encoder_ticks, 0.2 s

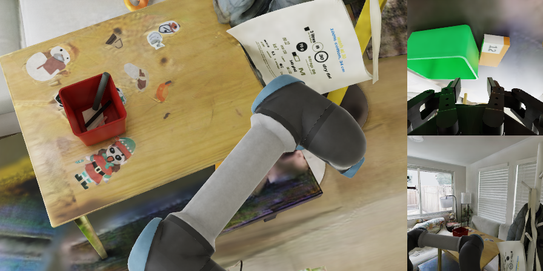R joints -232 0 68 -122 -53 31, 551 -252 117, 19 74 -64, -98 16 -11, 40. Camera -111 68 1744, 40 -10 -91, -25 -97 0
-597,2050,2824,659,1445,2405,40

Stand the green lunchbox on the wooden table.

-588,2083,2799,639,1452,2404,40
